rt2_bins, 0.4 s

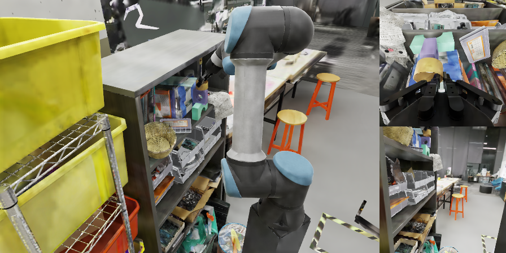R 687 -82 199, 48 31 -82, -54 84 0, 7. Camera -353 534 721, 74 -39 -54, -47 -88 0

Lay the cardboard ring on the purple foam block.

0 131 127 126 128 128 128 255
